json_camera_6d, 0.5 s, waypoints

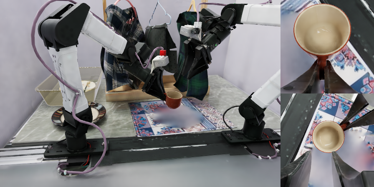R 167 -76 690, -73 68 -5, -51 -49 70, 28. L 93 9 751, 82 55 -14, -43 43 -79, 7. Camera 439, 0 -92 -39
{"right": {"position": [0.167, -0.076, 0.690], "rotation": [-0.454, -0.538, -0.710, -0.511, -0.495, 0.703], "gripper": 0.028}, "left": {"position": [0.093, 0.009, 0.751], "rotation": [0.380, -0.711, -0.591, -0.425, 0.433, -0.795], "gripper": 0.007}}

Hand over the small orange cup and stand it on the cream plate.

{"right": {"position": [0.169, -0.068, 0.686], "rotation": [-0.459, -0.548, -0.699, -0.536, -0.457, 0.710], "gripper": 0.028}, "left": {"position": [0.091, 0.010, 0.751], "rotation": [0.386, -0.711, -0.589, -0.424, 0.430, -0.797], "gripper": 0.000}}
